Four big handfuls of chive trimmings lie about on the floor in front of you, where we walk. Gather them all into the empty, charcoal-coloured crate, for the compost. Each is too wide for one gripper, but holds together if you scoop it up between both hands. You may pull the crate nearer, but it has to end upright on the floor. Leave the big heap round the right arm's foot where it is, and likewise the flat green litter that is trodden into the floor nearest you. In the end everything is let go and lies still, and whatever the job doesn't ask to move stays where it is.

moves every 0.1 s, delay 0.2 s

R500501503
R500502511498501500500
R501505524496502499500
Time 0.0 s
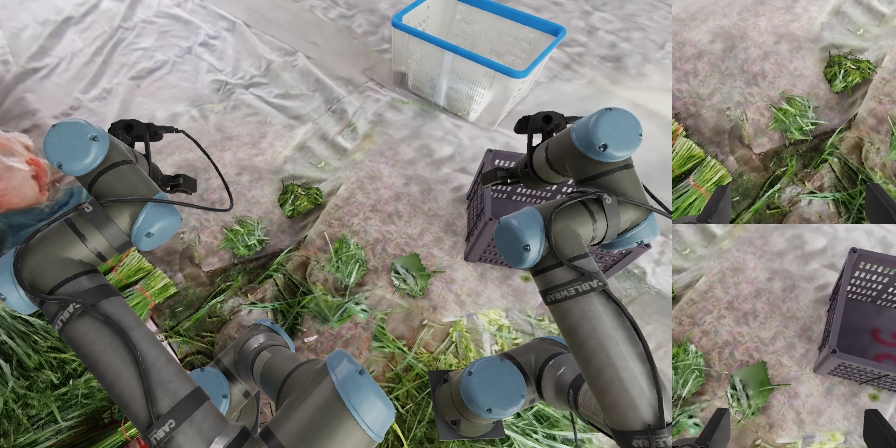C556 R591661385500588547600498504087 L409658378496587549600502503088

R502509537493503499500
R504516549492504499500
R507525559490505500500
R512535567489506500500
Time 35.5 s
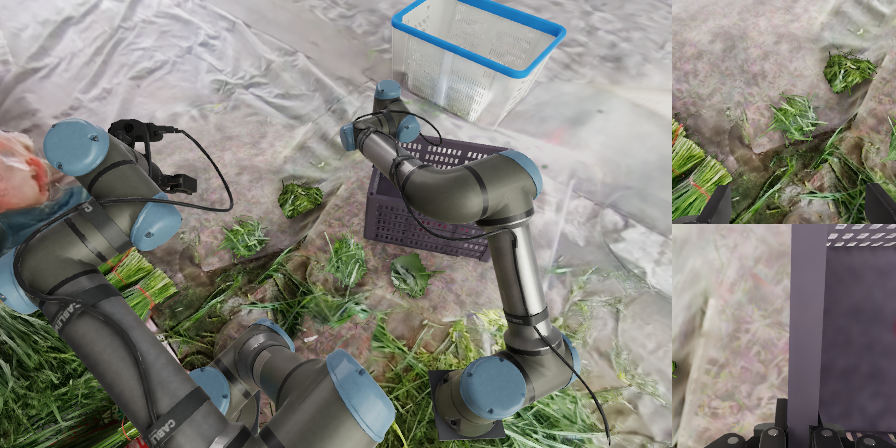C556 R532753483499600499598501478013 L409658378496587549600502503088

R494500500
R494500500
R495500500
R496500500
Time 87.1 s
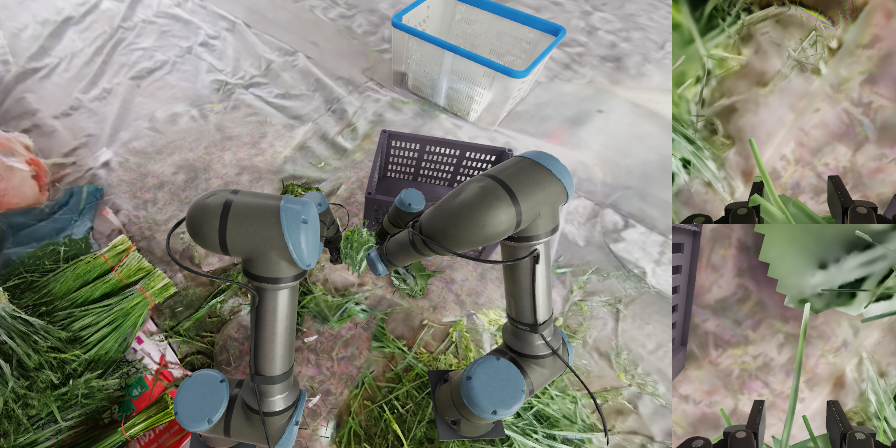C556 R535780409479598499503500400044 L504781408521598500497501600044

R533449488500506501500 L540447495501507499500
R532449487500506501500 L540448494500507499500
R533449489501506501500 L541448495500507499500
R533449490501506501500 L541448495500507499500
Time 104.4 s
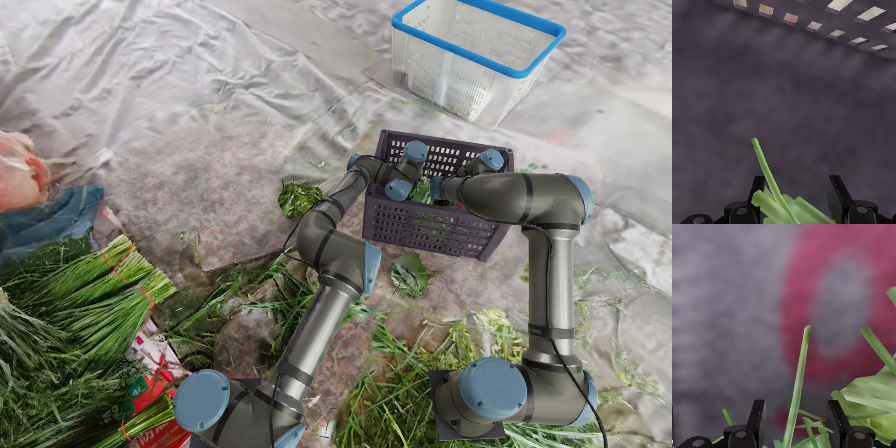C556 R593801482457590513504516401044 L562795478499599516497484599044

R513501500 L494492501
R509495500 L497488501
R506490500 L499484500
R504480499500500500505 L502477500500500500505
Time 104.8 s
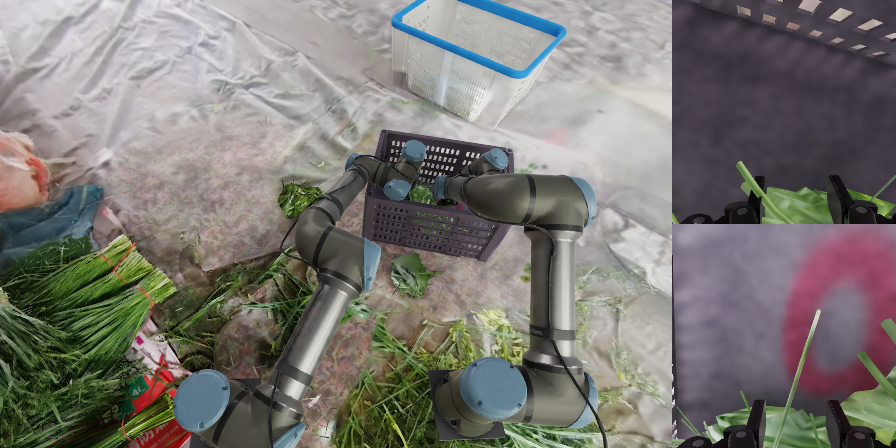C556 R597801482457589513504516401044 L561794478499599516497484599044

R505472499500500500505 L502471499501500500505
R506461498500500500525 L504460498501500500525
R507453497501500499520 L504451497501500500520
R508443496501500499539 L505442497500500500538
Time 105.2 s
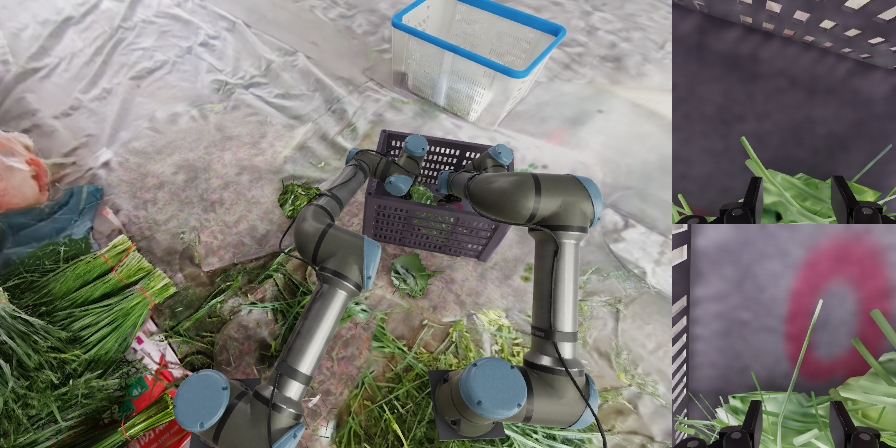C556 R598793481457590512504516401049 L561785478499599516497484599050

R509439496501500499526 L506437497501500499525
R510437496501500500519 L506435497501500499519
R509437496501500500508 L506435496501500499507
R508437494500501499500 L505436494
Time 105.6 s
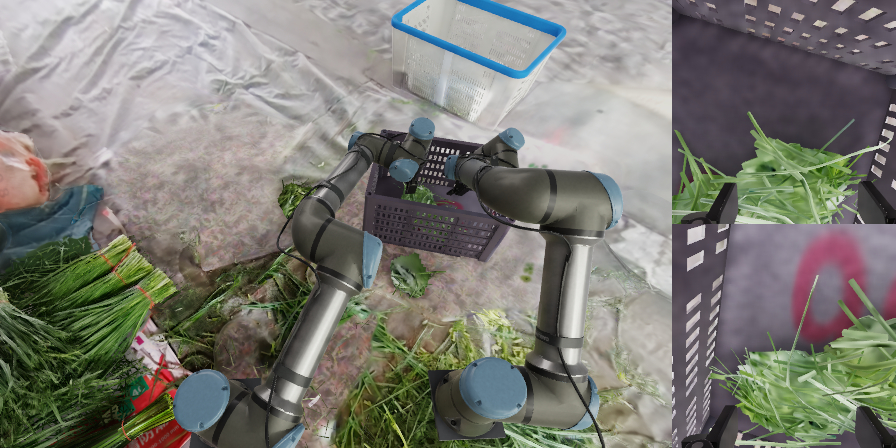C556 R601772480458590513505517402088 L563764476500599517497483599088

R507437492 L504435492
R506438485500502498500 L501438486500501499500
R504441478 L498441481499502498500
R500445468499503498500 L493446473499503498500
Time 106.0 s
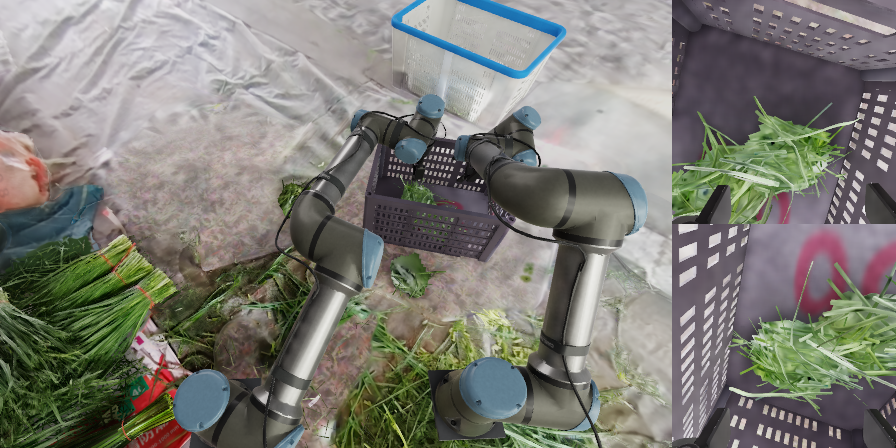C556 R603750477459590514504517401087 L565742473500599517497483599088

R497450463498504497500 L490451468498504497500
R494456457498505497500 L486458463498504497500
R491459454498504497500 L485461461498505497500
R490462452497504497500 L482464460498505497500
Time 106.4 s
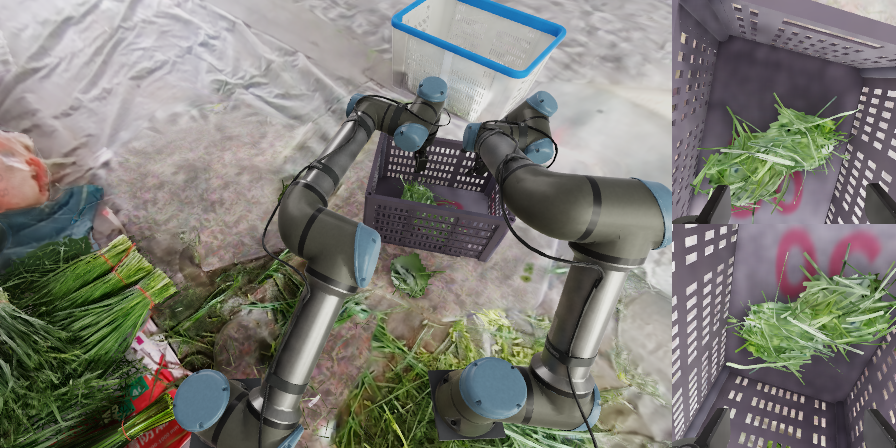C556 R602731464462592514500515401087 L562725462505599514501486599088

R490462451497505496500 L483464460498505497500
R490463451497505496500 L483465460497504497500
R490462451498505497500 L483465460497504497500
R490463451497504497500 L482466459497505497500
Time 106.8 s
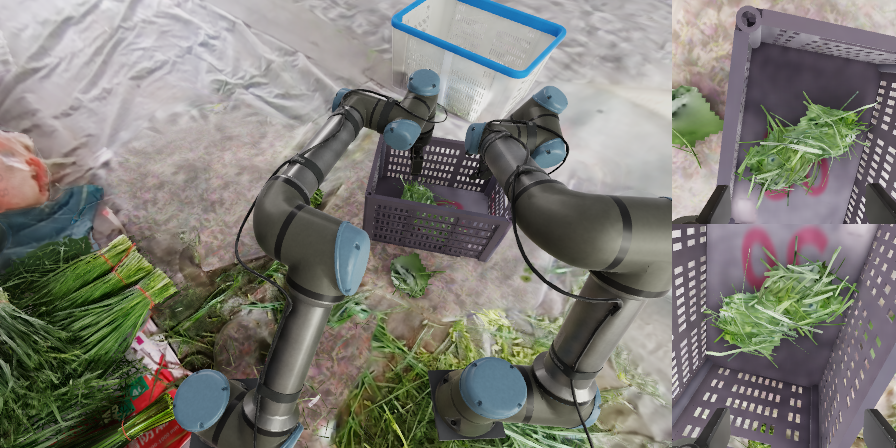C556 R599718446467594512494511401087 L557712447509599511506489599088

R490463451497504497500 L483466459497505497500
R490463451497504497500 L483466459497505498500
R490462451497505497500 L483466459497504498500
R490463451497505497500 L483466459497504497500
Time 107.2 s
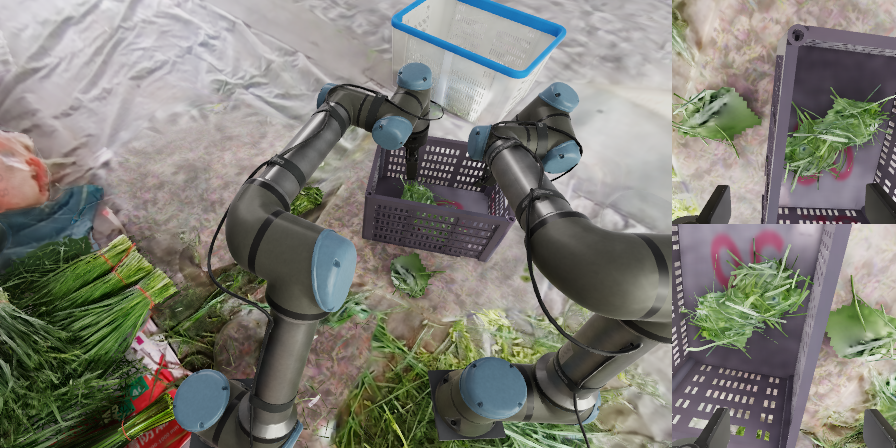C556 R595704428471595510490508401087 L551701432513599506512493599088

R489463450497505497500 L484467459497504497500
R489463450497504497500 L483467459497505497500
R489462450497504497500 L483467459497505498500
R490463451497504497500 L483467459497504497500
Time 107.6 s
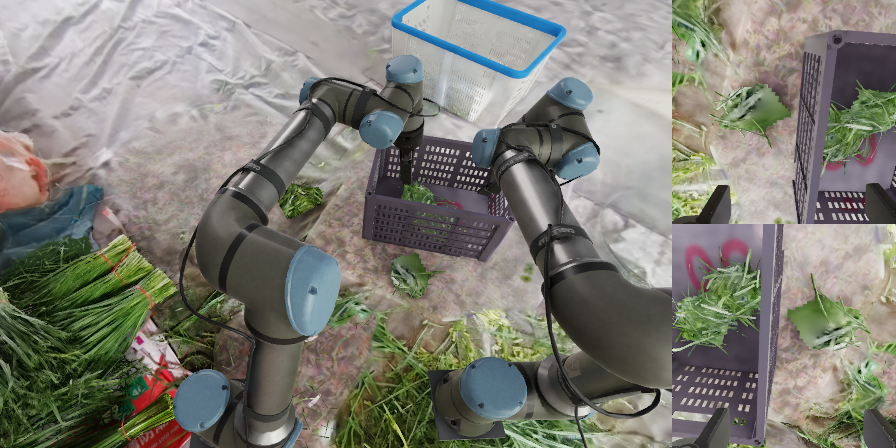C556 R591691410475596508484504401087 L545689417516599501517496598088

R489463451497504497500 L484467459497504498500
R493475467498503498500 L489478472498503498500
R496486483 L494488485
R500496495 L497496495
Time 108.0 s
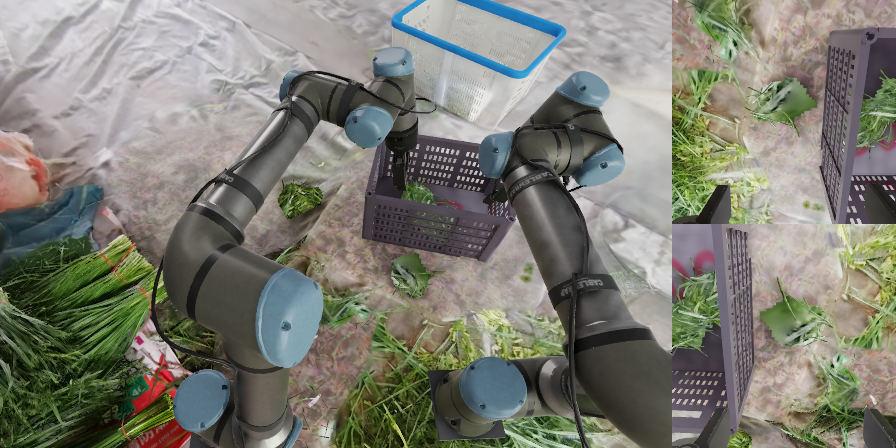C556 R587678393479598506479501402087 L540678403519598497522499598088

R499496495 L497496496
R500496495 L498496496
R500497496499501500500 L498497496
R500497496 L498497496
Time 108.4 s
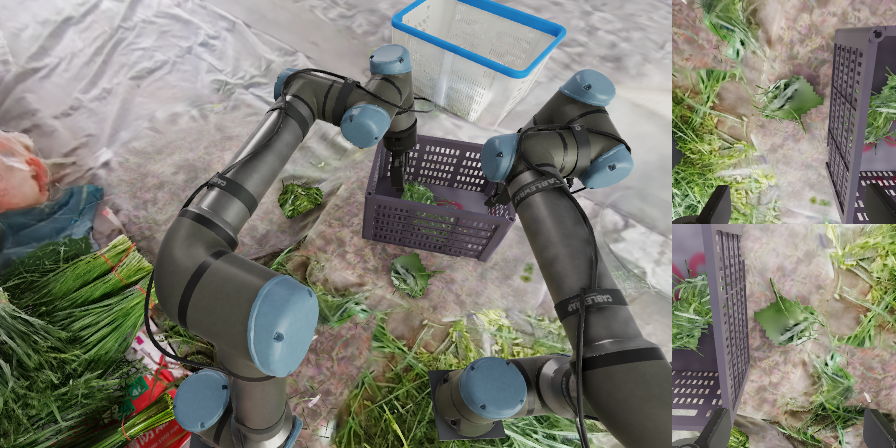C556 R587677392479598506479501402087 L539677402520598496522499598088

R500497497 L498497496
R499497497 L498497497
R499497497 L498497497499501500500
R499497497 L499498497
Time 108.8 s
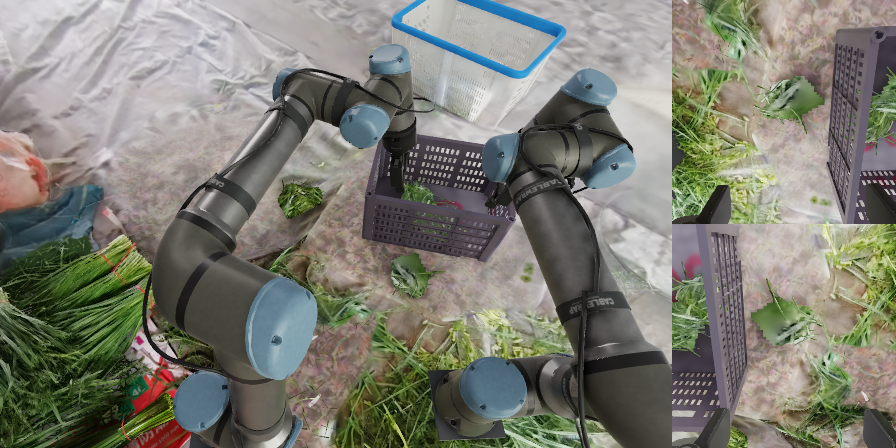C556 R587676391479598505478500402087 L539676401520598496522499598088

R500497498 L499497497
R500497498 L499499498
R500497498 L498498497
R500497497 L498498497
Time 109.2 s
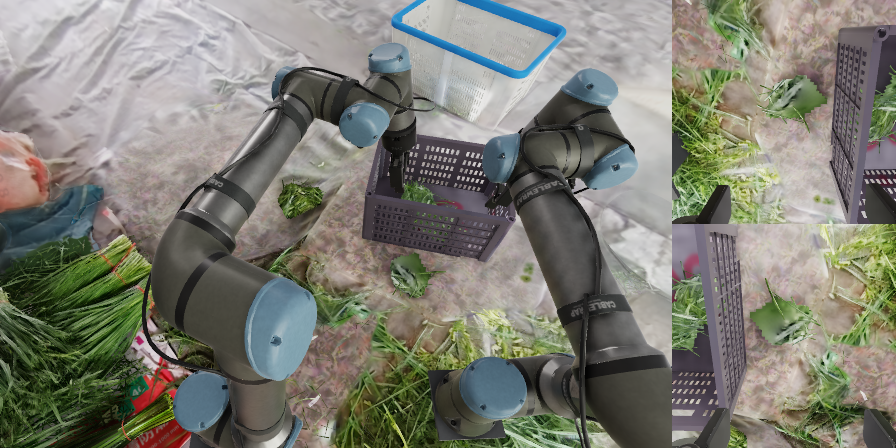C556 R587676390479598505478500402087 L539676400520598495523500597088

R500497497500500499500 L498497497
R500497497 L499498497
R500497498 L499497497
R500497498 L499497497
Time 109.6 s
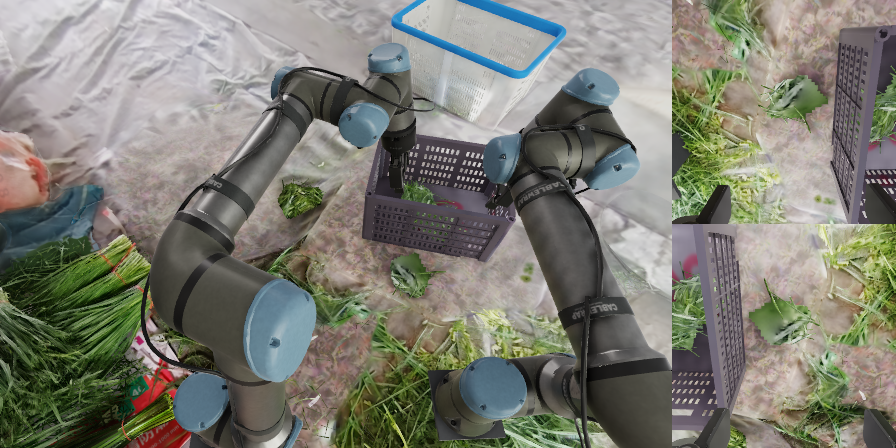C556 R587675389480598505478500402087 L539675400520598495523500597088

R500498498 L499498498
L499498499
hold
hold
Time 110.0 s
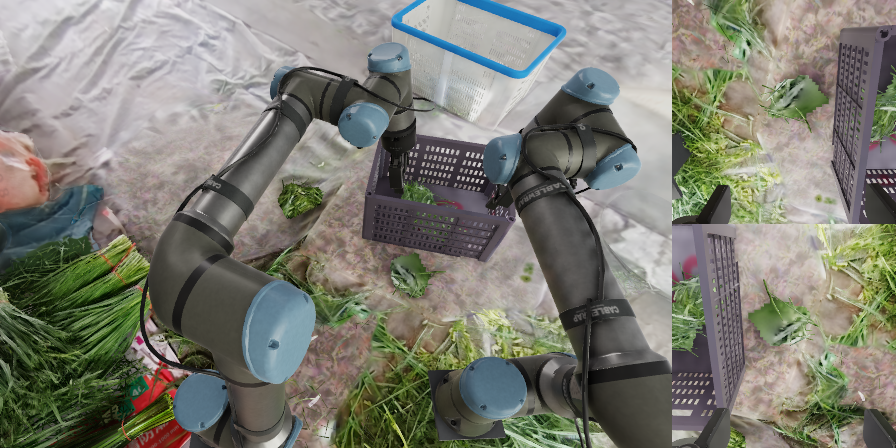C556 R586674388479598505478500402087 L538675399520598495523500597088

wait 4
L501506502
L504522509500501499500
L508546519500503499500
L510571526499504499500
L511591529500504500500
L509606527500504500500
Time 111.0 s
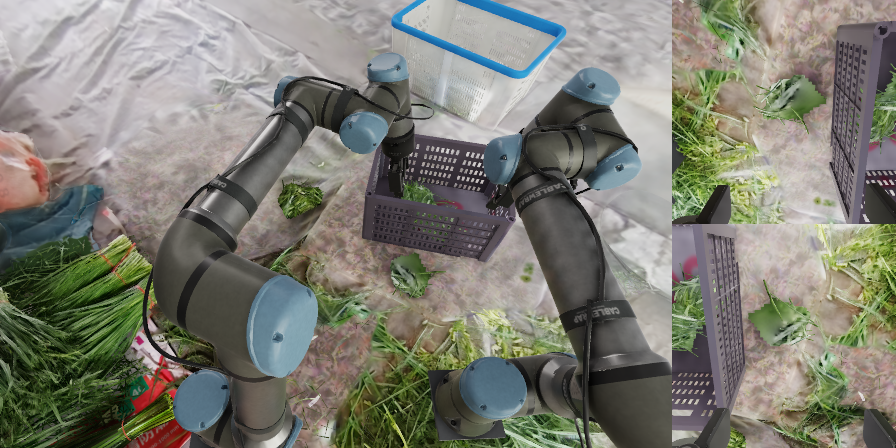C556 R587674388480598505478500402087 L540688404520598495526500597088

L507618521500505500500
L502623513499506500500
L498623504499506499500
L494617495500505499500
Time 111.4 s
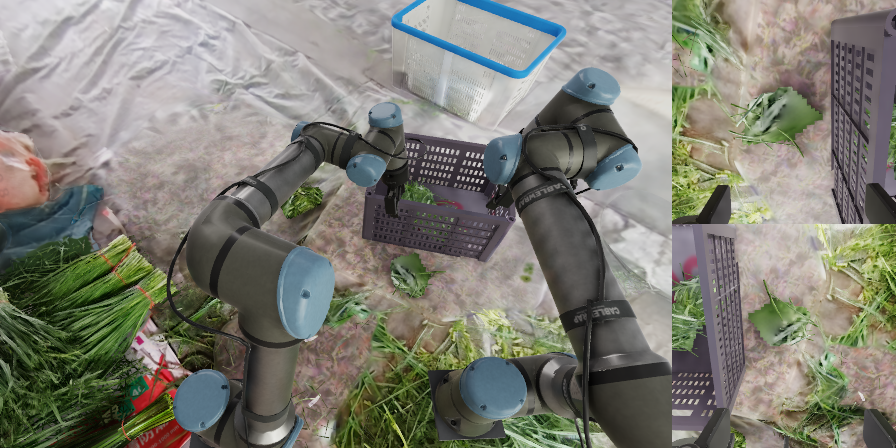C556 R587674388480598505478500402087 L543728413520598494531499595088

L491608487500505499500
L489595482500504500500
L488577481500504500500
L490557482
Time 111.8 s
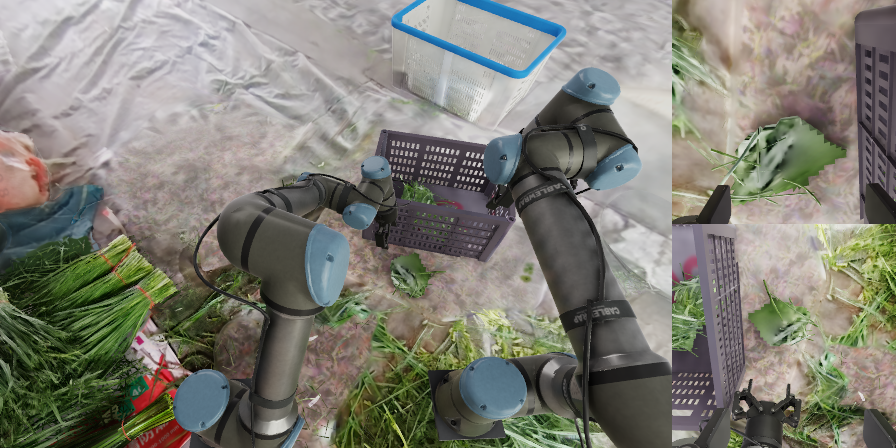C556 R587674388480598505478500402087 L540768409521597493538499593088

L493535488500502500500
L497517494
L499506498
L499503499
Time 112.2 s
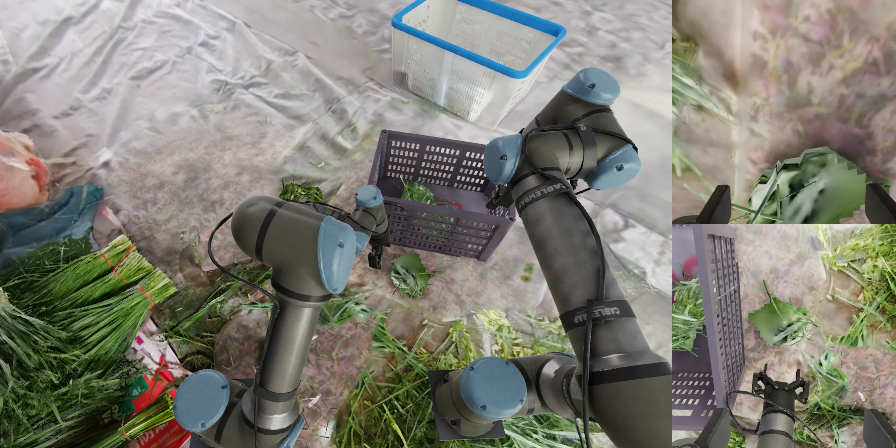C556 R587674388480598505478500402087 L538783404521597493540498592088

L499502499
L500502500
R500502502
R499510508500501500500
R497521516
R496534523500502500500
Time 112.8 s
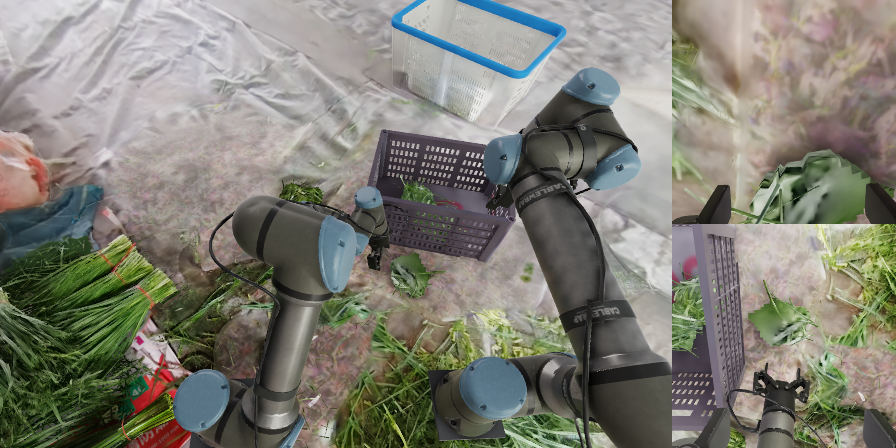C556 R586675389480598505478501402087 L537784404521597492540499592088

R495544527
R495555530500503500500
R494564530
R494572528500503500500
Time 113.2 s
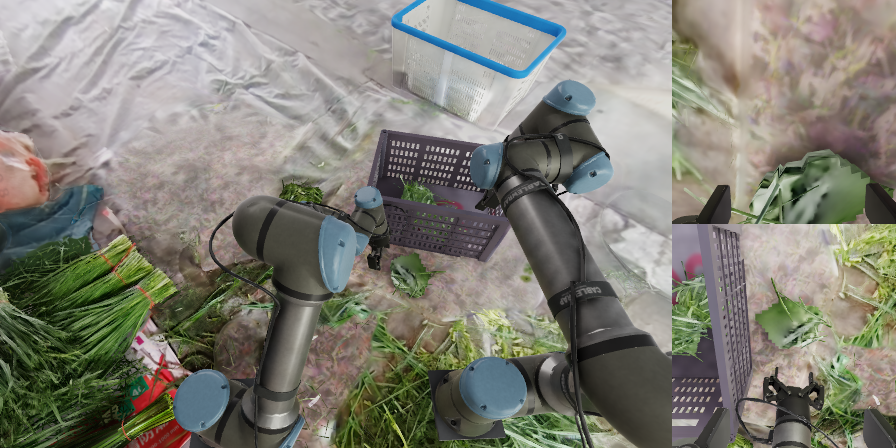C556 R585690398480598506476501403087 L538784404521597492540499592088

R494578524500503500500
R494582519500504500500
R495585512500504500500
R496584504500504500500
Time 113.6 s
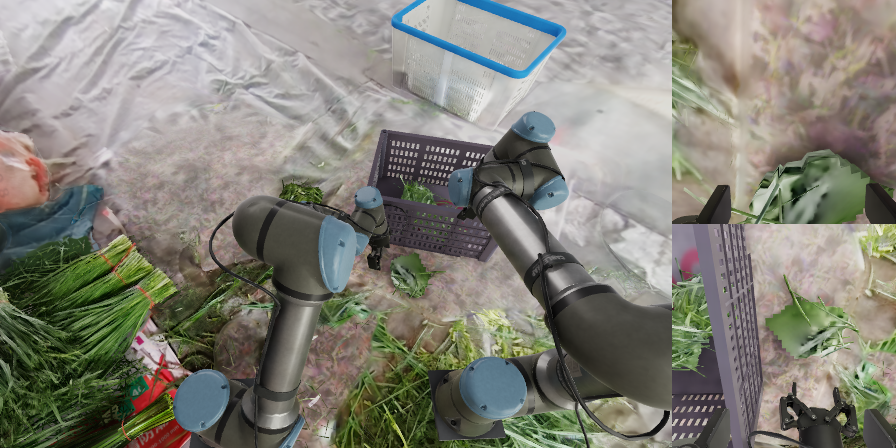C556 R582718407480598507471501404087 L538784404521597492540499592088

R497583495500503500500
R497579488500503501500
R499574482500503501500
R500567477500504501500
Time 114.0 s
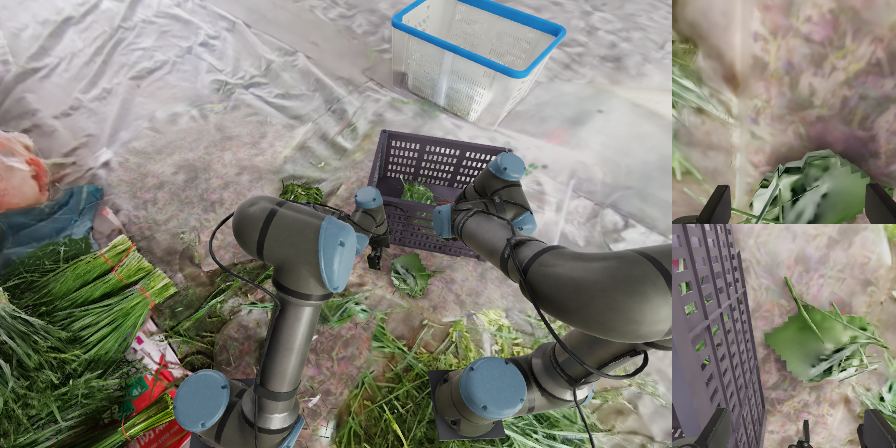C556 R581748407480598508467501405087 L538784404521597492540499592088

R501559473500504500500
R501551470500503500500
R502543470500503500500
R502535471
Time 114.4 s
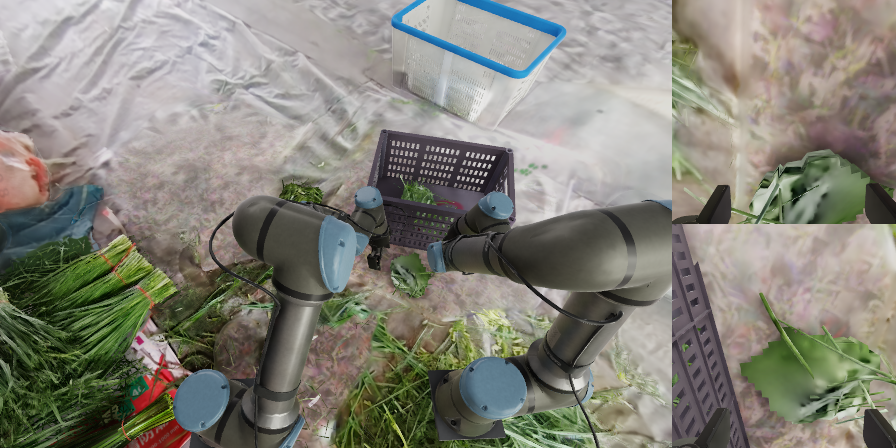C556 R581771397480598509463501407087 L538784404521597492540499592088

R502528474500502500500
R502521478
R502514483500502500500
R501508490
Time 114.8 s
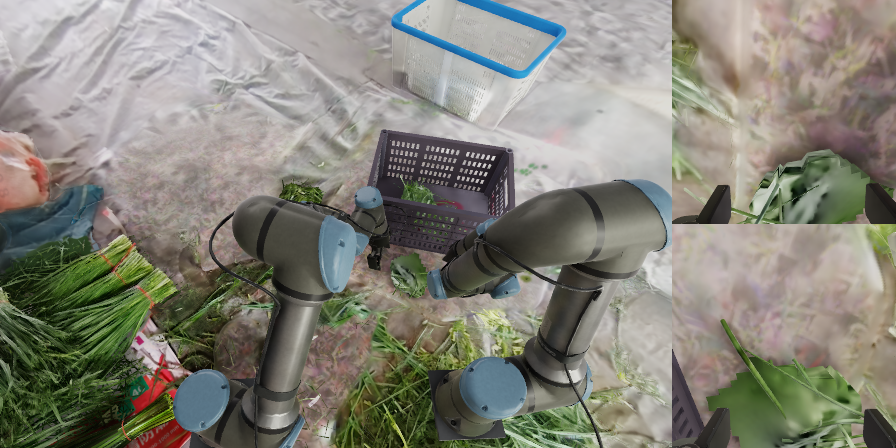C556 R582782387480598510461501408087 L538784404521597492540499592088

R500504496
R500502499
hold
hold
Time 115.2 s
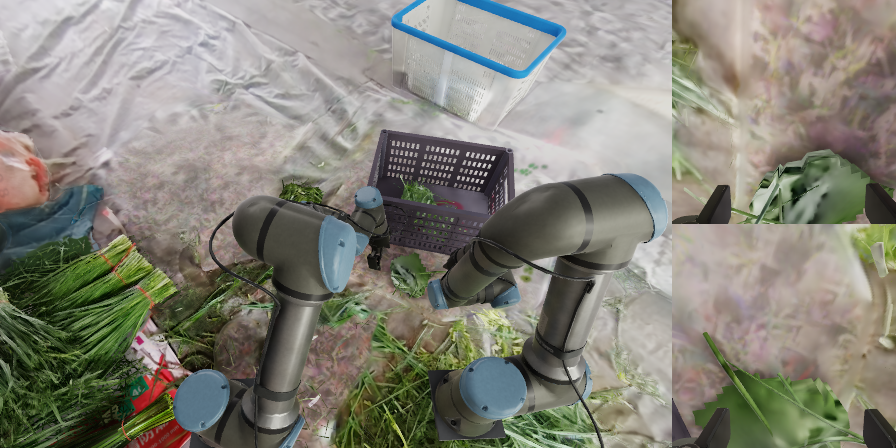C556 R583784385480597510460501409087 L538784404521597492540499592088

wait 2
R501503502500500500466 L501503501500500500466
R502507504500500500466 L502507503500500500466
R502509505500500500467 L503509505500501500468
R502509505500500500483 L504509505500501500484
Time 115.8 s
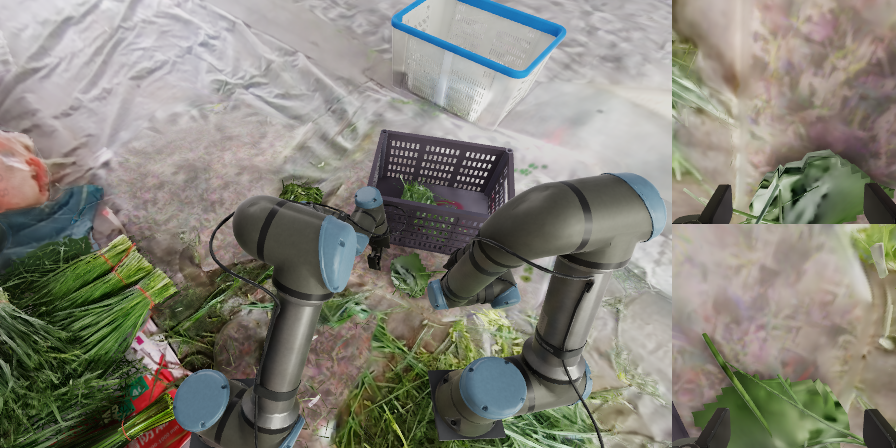C556 R583785385480598510460501409071 L538785405521598492540499592070

R502509505 L504509505
R502508505 L503509504
R501509503500501501490 L502509503500500500490
R501509502500501501490 L502509502500500500490
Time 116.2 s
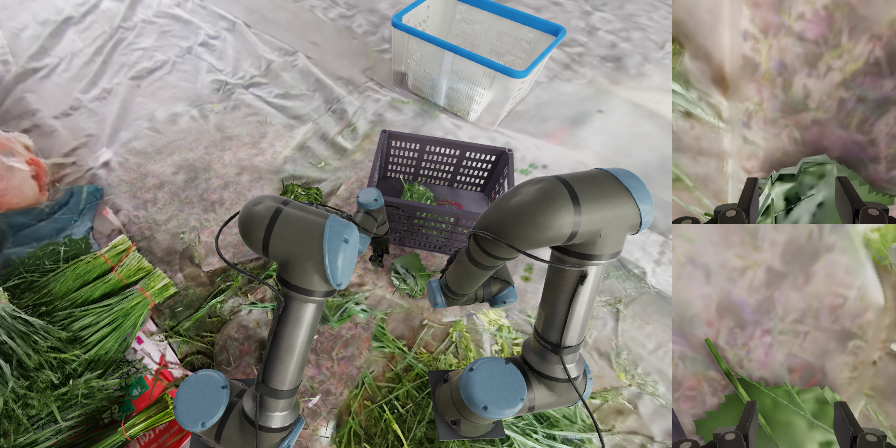C556 R584788387480598510460501409054 L539788406521598492541499591054

R501511501500500500491 L502510501500500500491
R501511502 L501511502
R501511502 L501511502
R500509502 L501510502
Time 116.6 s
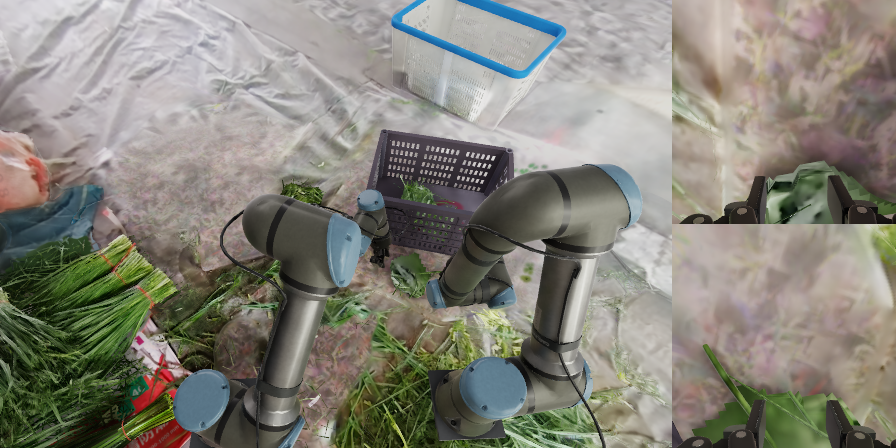C556 R584792387480598510459501409044 L540792407521598492541499591044

R500509501 L501509501
R500510501 L500510500
R500511501 L500511500
R500511501 L500511501
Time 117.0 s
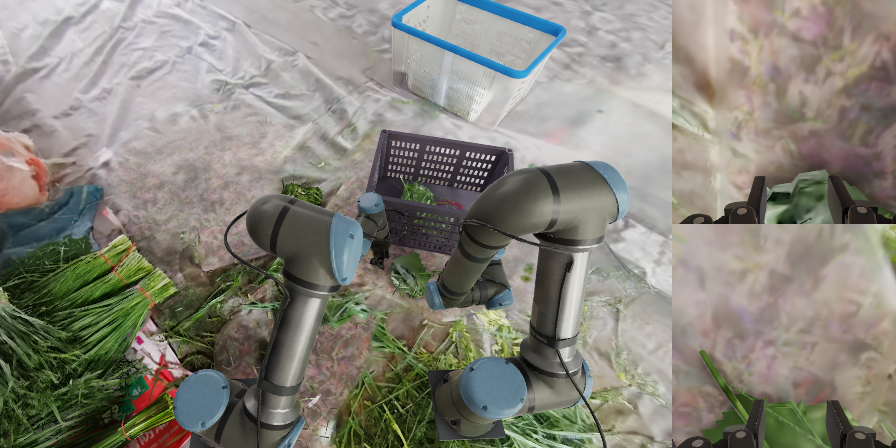C556 R584795388480598510459501409044 L540795407521598492541499591044

R500511500 L500511501
R500510500 L500509501
R500510500 L500509500
R500510501 L500509501
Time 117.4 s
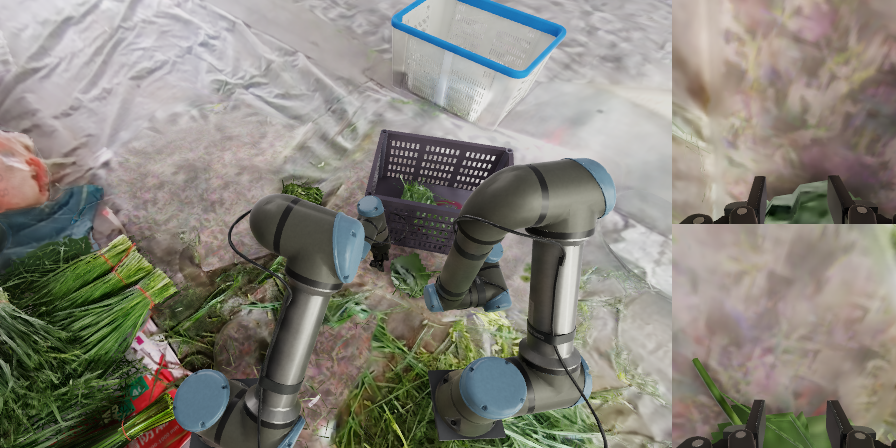C556 R584799388480598510459501409044 L540800407521598492541499591044

R500511501 L500511501
R500510501 L500510501
R500510500 L500510500
R500510500 L500510500
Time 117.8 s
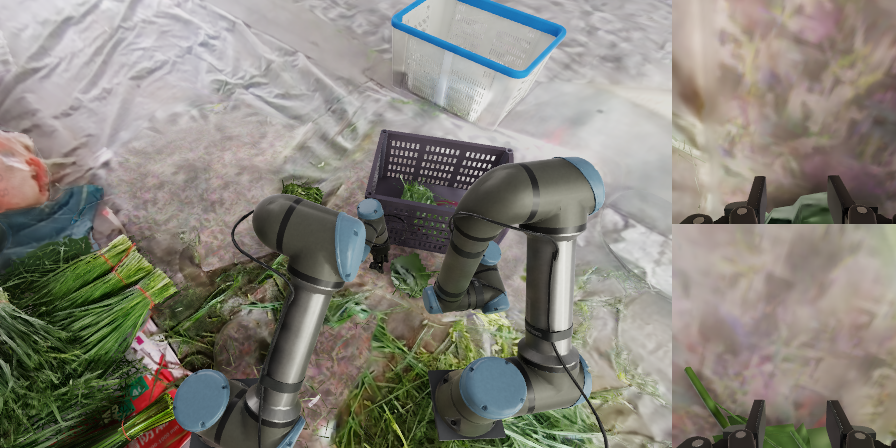C556 R584803388480598510459501409044 L540803407521598492541499591044

R499510501 L501510500
R498510502 L503510499
R495507503 L506507498
R493505503 L507505497
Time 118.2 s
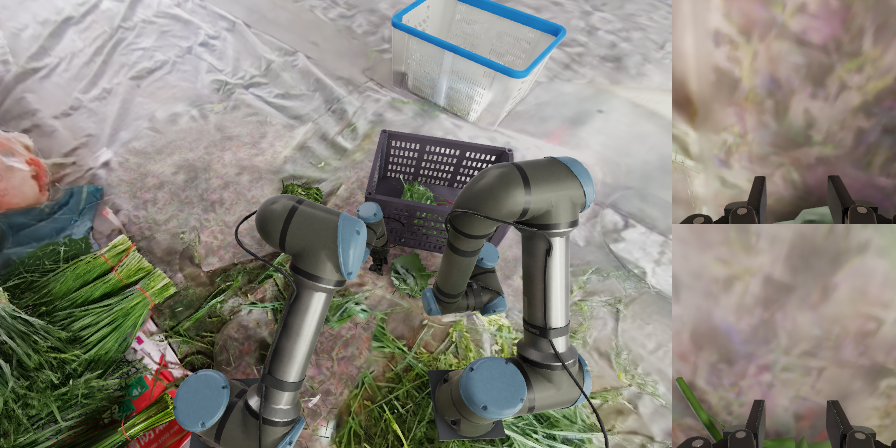C556 R584807388480598510459501409044 L540807407521598492541499591044

R493502503 L507501497
R495501503 L506501498
R495500503 L505500498
R495500503 L505500499
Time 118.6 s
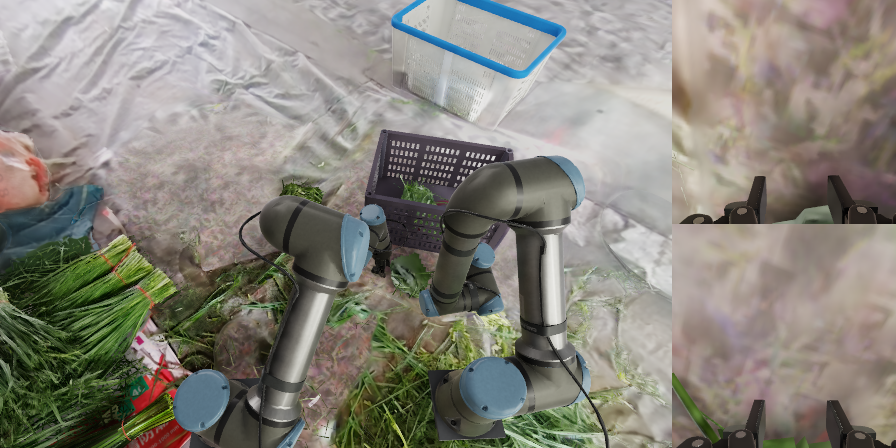C556 R582808389480598510459501409044 L543808406521598492541499591044

R495500502 L505500498
R496500502 L505500498
R496500502 L504500497
R495500503 L505500498
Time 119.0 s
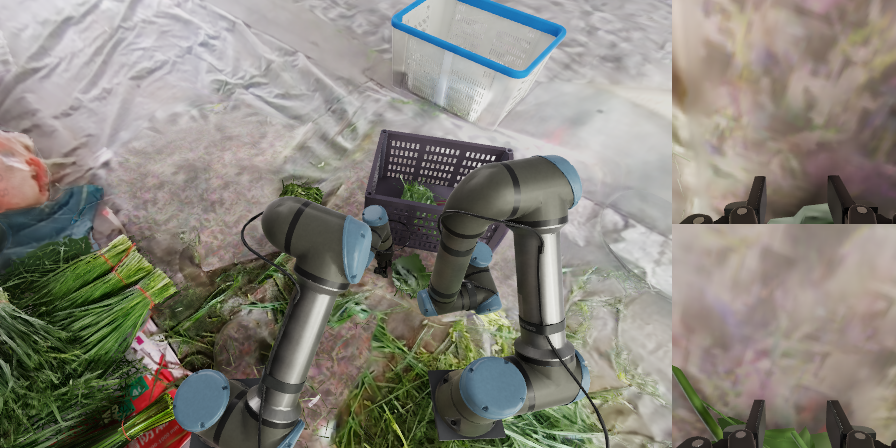C556 R580808389480598510459501409044 L544808405521598492541499591044

R495500503 L505500498
R494500503 L506500498
R495500503 L505500497
R494500503 L506499497
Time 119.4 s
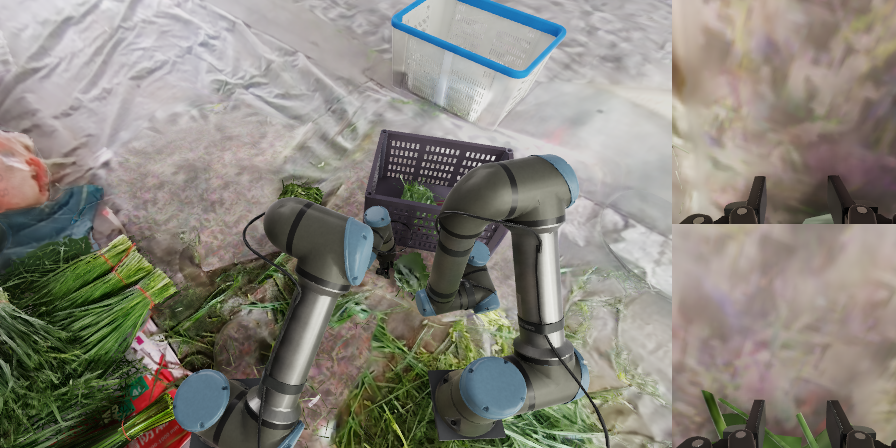C556 R579808390480598510459501409044 L546808405520598492541499591044

R494499504 L506499496
R500500500 L500500500
R500500500500500500500
R501500500
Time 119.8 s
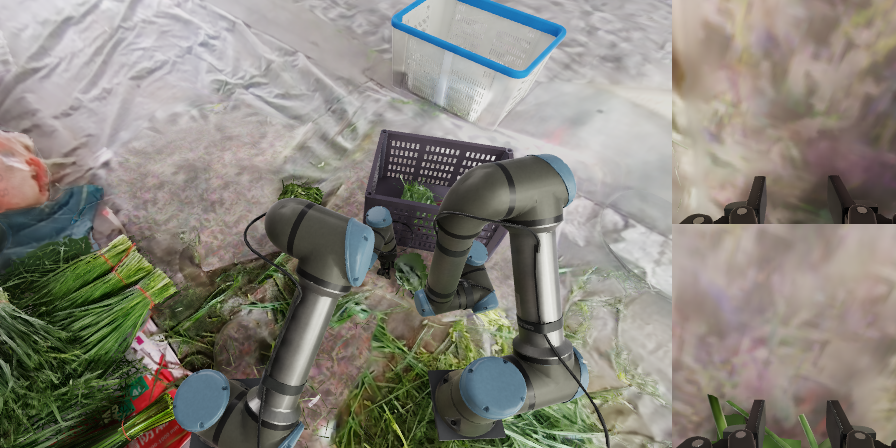C556 R578808390481598509459501409044 L546808405520598492540499592044

hold
R498497502 L501498499
R497495502 L502496498
R496490502 L503491498
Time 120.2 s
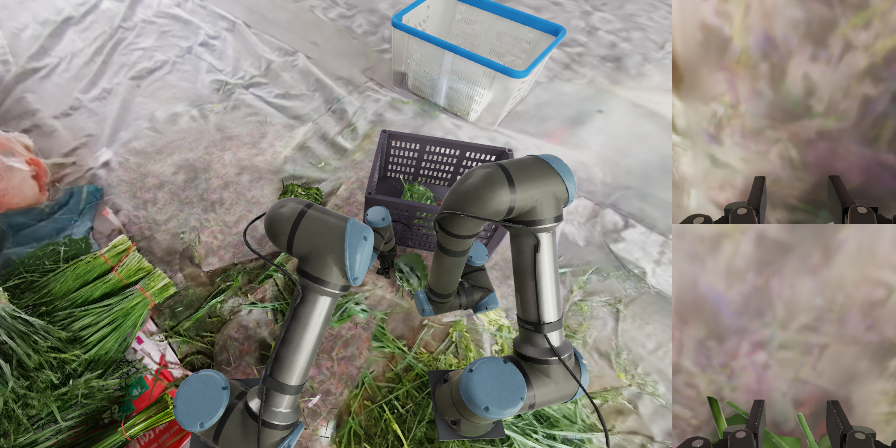C556 R578808390481598509459501409044 L546808405521598492541499591044

R496487503 L504486499
R496489503 L503489499
R497494503 L503494498
R497498502 L503498498
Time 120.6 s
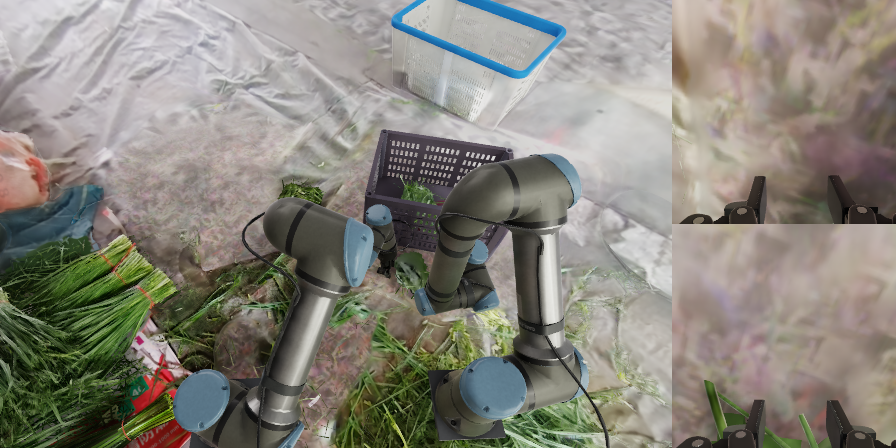C556 R578805390482598509459500409044 L546805405520598492541499591044

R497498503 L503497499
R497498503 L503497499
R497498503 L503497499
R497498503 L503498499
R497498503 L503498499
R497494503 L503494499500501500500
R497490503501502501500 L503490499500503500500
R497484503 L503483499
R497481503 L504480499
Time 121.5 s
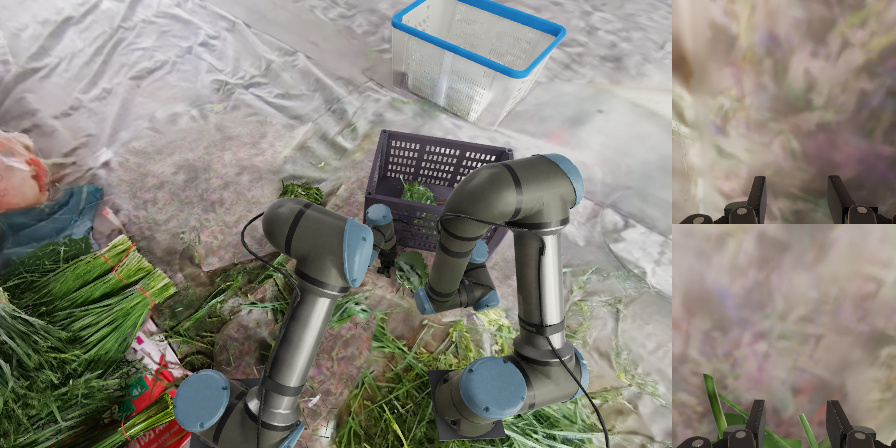C556 R578804390482598509458500409044 L546804404519598491541500591044

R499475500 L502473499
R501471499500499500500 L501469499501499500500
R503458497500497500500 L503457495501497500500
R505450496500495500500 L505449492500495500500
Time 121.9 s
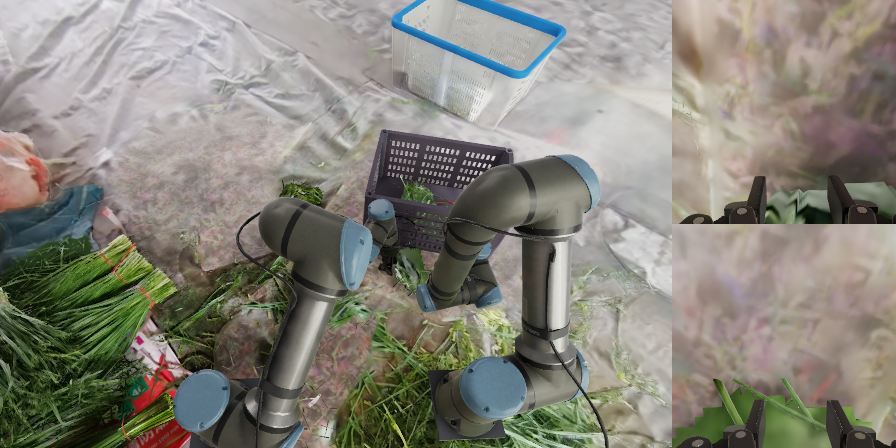C556 R578796390481598510457501410044 L547796404520598491543500590044

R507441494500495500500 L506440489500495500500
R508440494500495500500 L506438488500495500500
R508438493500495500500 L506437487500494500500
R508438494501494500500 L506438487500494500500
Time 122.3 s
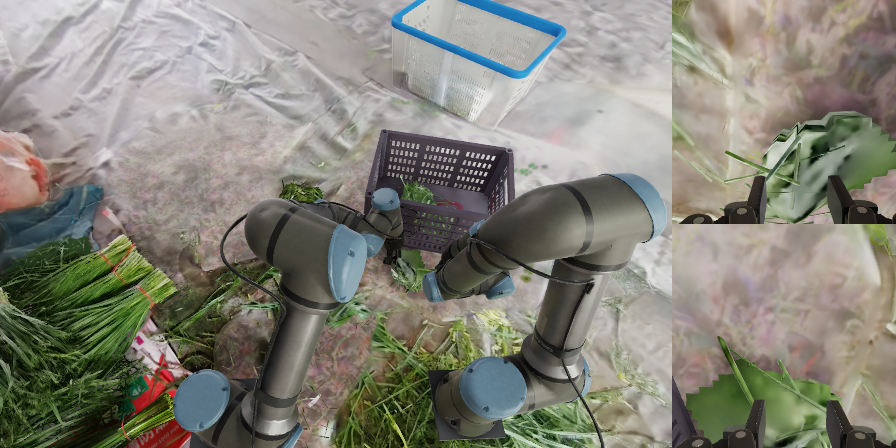C556 R580777388481598508463500407044 L549777400520598492538500593044

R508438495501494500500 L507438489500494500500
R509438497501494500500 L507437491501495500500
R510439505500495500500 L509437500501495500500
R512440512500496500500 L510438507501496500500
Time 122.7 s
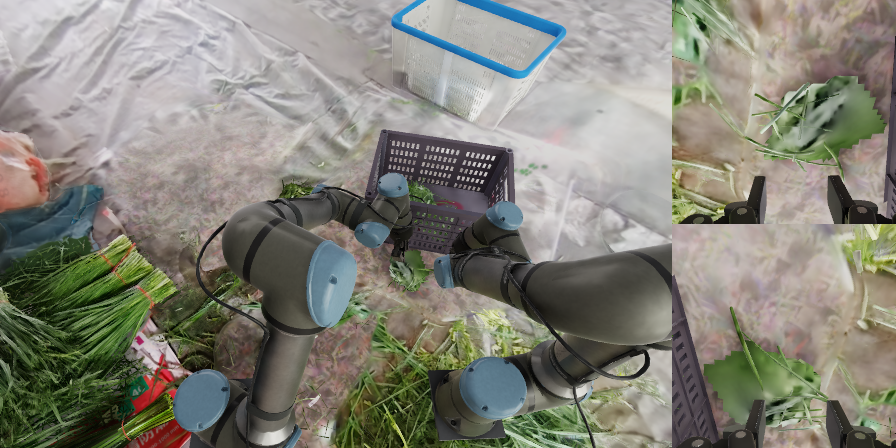C556 R583754386481598507470501405044 L552755395520598493530500595044

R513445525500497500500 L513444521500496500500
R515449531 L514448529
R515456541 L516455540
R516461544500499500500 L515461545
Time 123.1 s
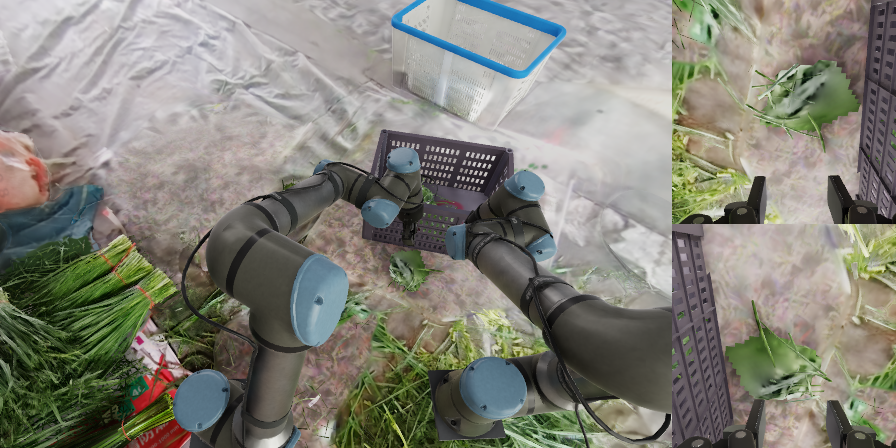C556 R588734393481598506474501403044 L556734401521598494526500597044

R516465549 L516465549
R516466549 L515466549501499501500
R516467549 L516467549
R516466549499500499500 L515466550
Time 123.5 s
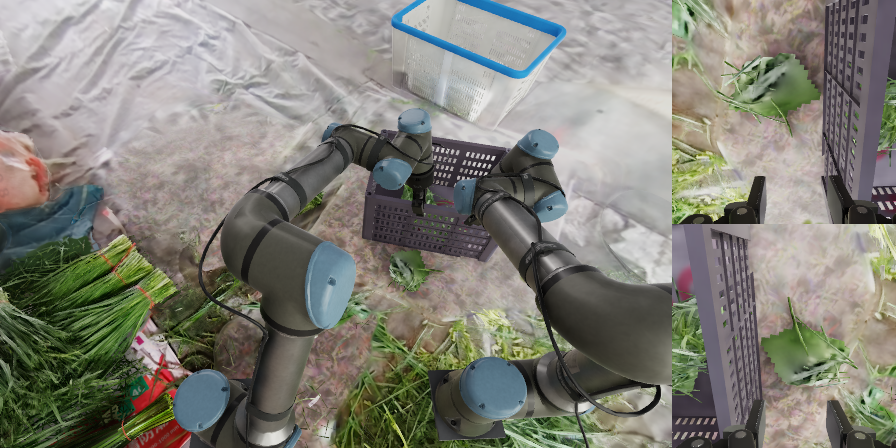C556 R593720411481598506475501403044 L562720418521598495526500597044

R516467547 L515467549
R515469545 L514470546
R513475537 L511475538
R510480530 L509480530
